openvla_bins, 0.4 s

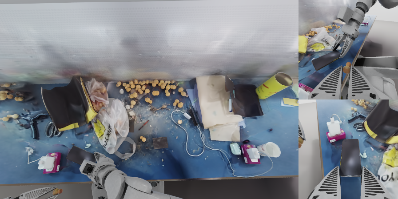R -284 310 664, -62 11 78, 35 -84 40, 66. L -398 388 553, 73 -8 67, 44 81 -39, 21. Base. Camera 786, 0 -43 -90

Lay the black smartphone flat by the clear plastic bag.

161 157 121 128 106 72 53 128 128 128 128 128 128 42 128 128 128
